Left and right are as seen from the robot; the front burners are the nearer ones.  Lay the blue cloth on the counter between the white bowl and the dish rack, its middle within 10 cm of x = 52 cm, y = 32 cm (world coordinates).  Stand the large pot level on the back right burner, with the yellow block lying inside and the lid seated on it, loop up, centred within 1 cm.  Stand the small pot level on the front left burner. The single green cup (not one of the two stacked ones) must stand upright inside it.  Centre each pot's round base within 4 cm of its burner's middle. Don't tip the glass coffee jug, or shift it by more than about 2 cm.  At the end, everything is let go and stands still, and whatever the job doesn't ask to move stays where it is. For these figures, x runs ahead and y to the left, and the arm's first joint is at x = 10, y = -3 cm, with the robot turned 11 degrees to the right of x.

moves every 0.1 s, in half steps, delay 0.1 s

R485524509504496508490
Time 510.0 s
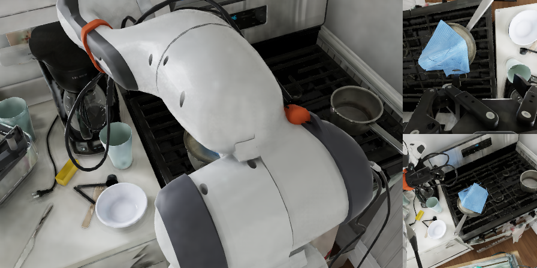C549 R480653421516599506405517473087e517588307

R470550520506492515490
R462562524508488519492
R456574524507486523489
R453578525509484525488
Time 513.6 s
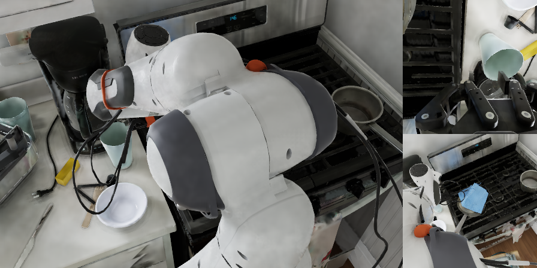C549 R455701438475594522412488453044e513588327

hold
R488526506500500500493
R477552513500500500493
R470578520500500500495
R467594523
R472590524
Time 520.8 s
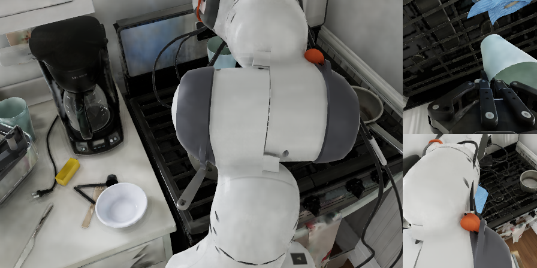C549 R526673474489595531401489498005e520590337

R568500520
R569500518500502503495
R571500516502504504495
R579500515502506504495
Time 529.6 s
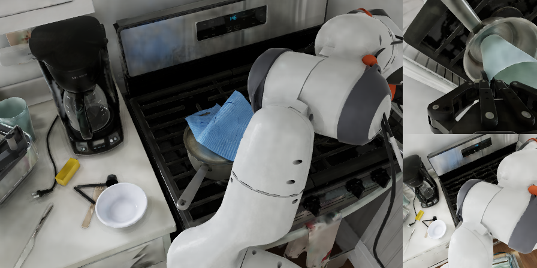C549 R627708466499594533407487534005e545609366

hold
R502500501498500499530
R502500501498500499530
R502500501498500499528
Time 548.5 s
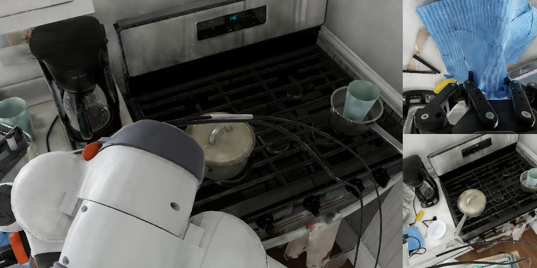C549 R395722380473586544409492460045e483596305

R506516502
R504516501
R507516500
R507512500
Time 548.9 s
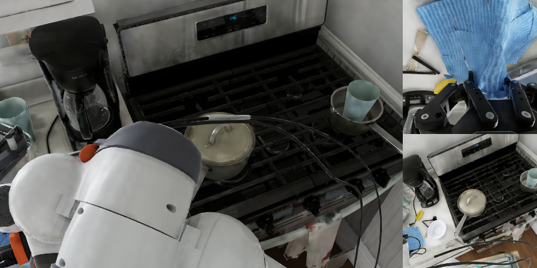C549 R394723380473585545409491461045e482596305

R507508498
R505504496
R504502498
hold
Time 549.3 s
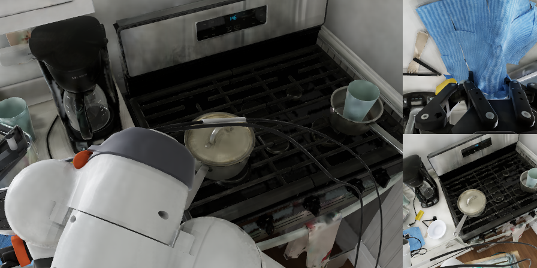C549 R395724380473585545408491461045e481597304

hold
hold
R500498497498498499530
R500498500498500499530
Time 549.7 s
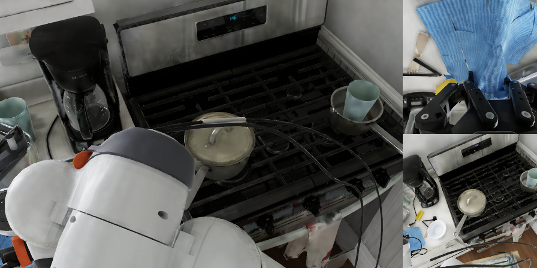C549 R395724380473585545408492461045e481597304

R500498500498500499530
R500498500498500499523
R498498499498500499513
hold
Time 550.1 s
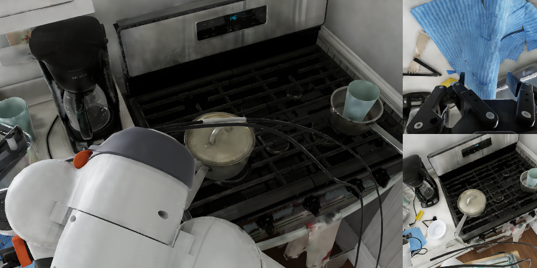C549 R395724380473585545408492461073e481597304

hold
hold
hold
hold
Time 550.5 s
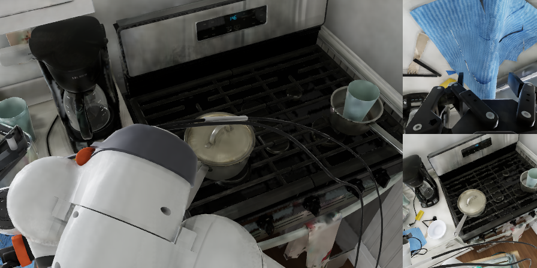C549 R395724380473585545408491461074e481597304

hold
hold
hold
hold
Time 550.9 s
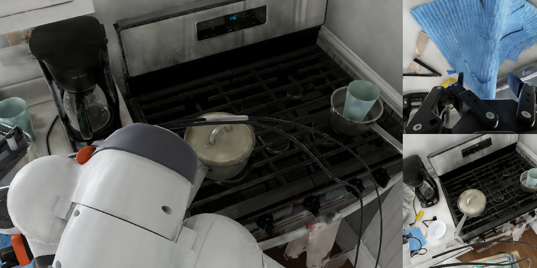C549 R395724380473585545408492461074e482596304

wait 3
R511470486
R512466484
R519444469
R522454461
R548440464493504500500
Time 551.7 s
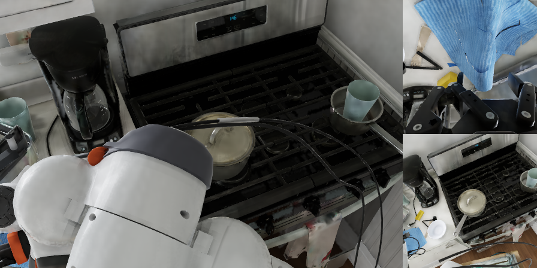C549 R396718379474584547408493461074e487595303

R573428471491508498500
R589434493487514497500e622478476
R597442509484518498500e611484474
R598450520486520499500
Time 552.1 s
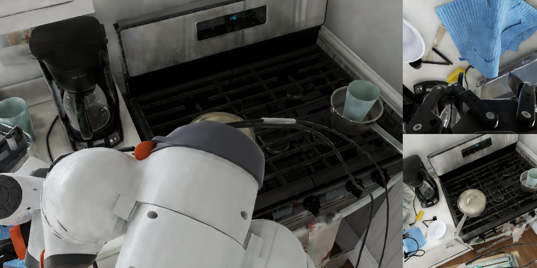C549 R404709378478586545407494465074e500591301

R575462520492516501500
R570464524494518501493
R572462528494518501493
R578456533493520500494
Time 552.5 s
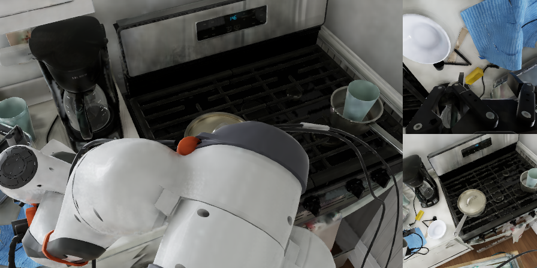C549 R416706383485590541404496473070e509590300

R565458527496516502500
R565458527495518504500
R568458527493518502500
R577458531493520502500
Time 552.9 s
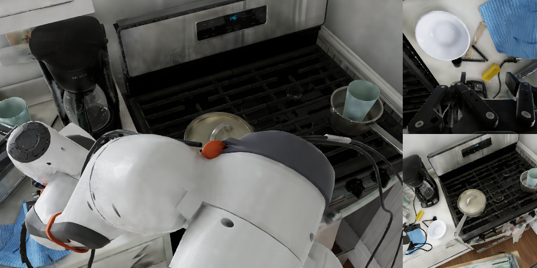C549 R426702389491592538402498482067e513590297

R560460524495516504500
R561462522495518504494
R566462523493518502494
R574460529493520502495
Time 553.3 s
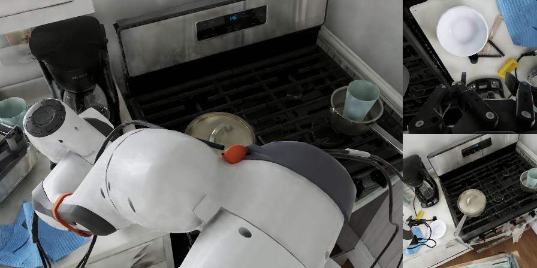C549 R437699395497593535400500491063e516591295

R559462528495518504500
R560462531494522505500
R563462533492526507500
R568460537491528508500
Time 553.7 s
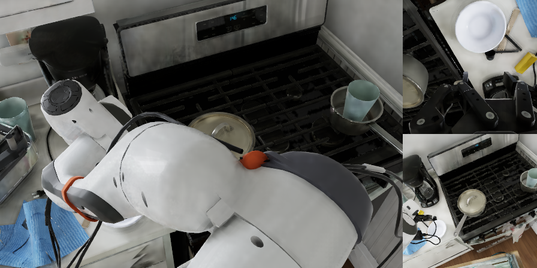C549 R448696399503595532400503501061e518591293

R572460540489532511495
R574460539487536513495
R563464533489534514500
R562466535489536514500
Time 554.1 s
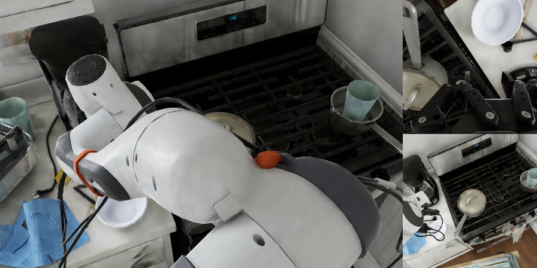C549 R461693405506597525401502516055e518591293

R564468534489538514500
R557470531491536515500
R559472535491538515489
R560474536489540514489
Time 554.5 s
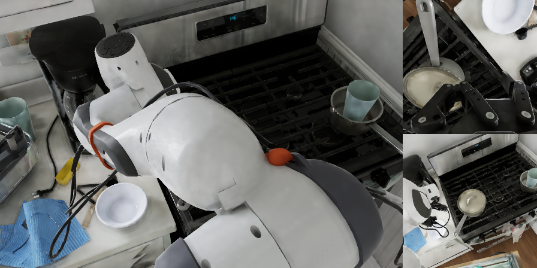C549 R473690410507598519405501532055e517591294

R553476533489538514491
R555476537489542514500
R557476541488544516500
R551478539489542514500
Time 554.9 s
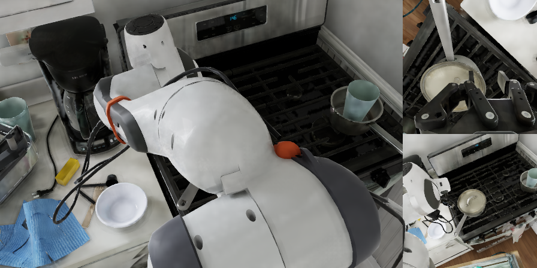C549 R485688415507599512412501547044e516590297

R554478541488546516500
R555480543486550515500
R560482546489544514500
R563486549492536514500
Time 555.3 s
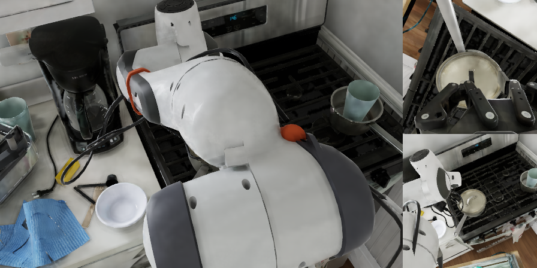C549 R497687419506600504423502564044e515589303

R556488545493528512500
R547492541497520510500
R536492535500514507500
R528492532501508506500
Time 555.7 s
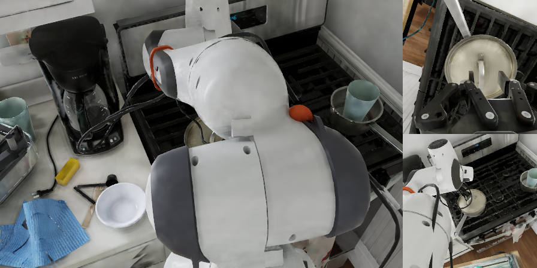C549 R507687425503600499432502573044e515588309

R525490527504504505500
R522490524
R519490522
R516488522
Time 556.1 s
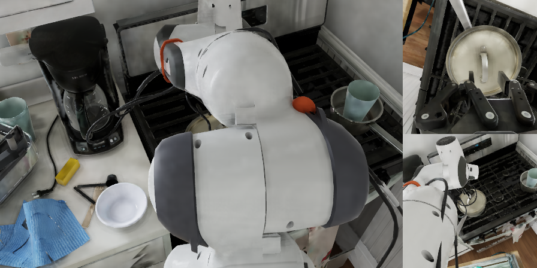C549 R512688427502600498433502574044e516587312

R514488521
R515490524
R516490522
R511490521
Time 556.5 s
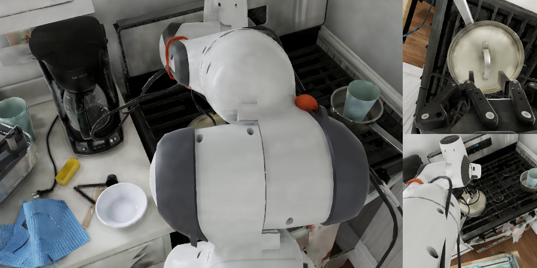C549 R515688428501600498433502574044e516587314

R507488520
R501488518
R499488517
R498488516
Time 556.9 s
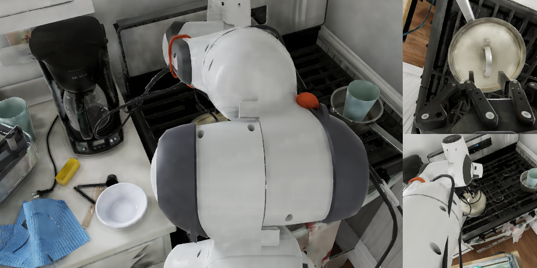C549 R516688428501600498433502574044e516587314

R498488516
R499488514
R497492510
R496496505
R494498501
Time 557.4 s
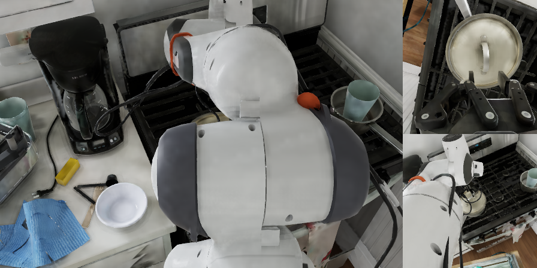C549 R516687430501600500433500575044e516587314

R494500498
R494500498
R497500498
hold
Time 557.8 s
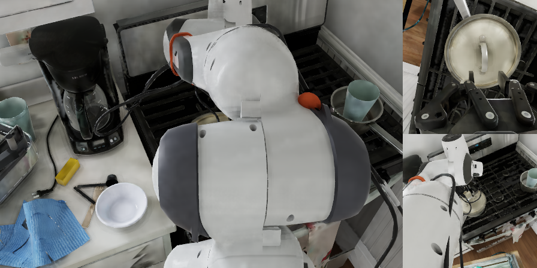C549 R516687431501600501433500574044e516587314

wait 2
R491526495499496502493
R482552494499490502493
R480576493499488502495
R483594492497490500500
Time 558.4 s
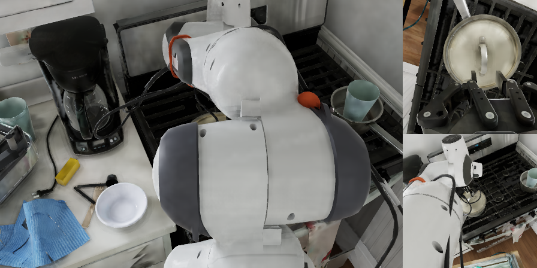C549 R515689431501600501432500573037e517587315

R489588494497494500500
R495578496
R497550498
R498528499
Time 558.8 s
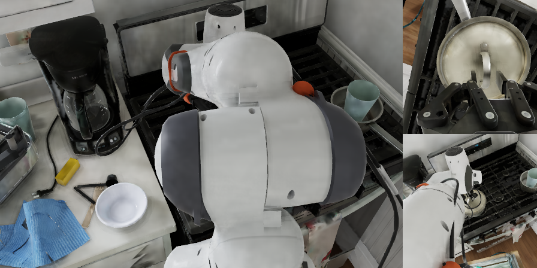C549 R513701430500600500430500571037e517587320

R498512499
R498506499
R498504499
R500504497
R500504497501498498462
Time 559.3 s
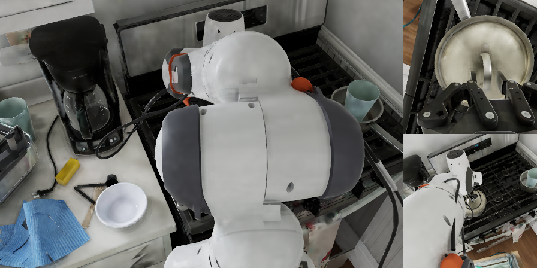C549 R513703430500600500430500571037e517587321

R500504497500498500462
R501504498500500500464
R504502498500500500475
R504500501500500500485
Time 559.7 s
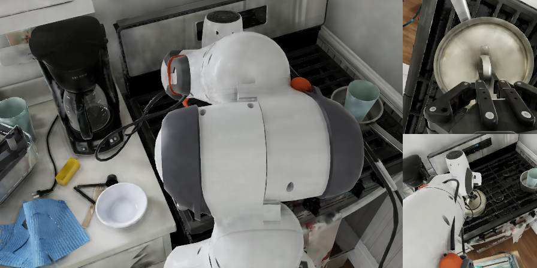C549 R512704430500600500429500570015e517587321

R504500501500500500487
R504500501500500500487
R503500500500502500487
hold
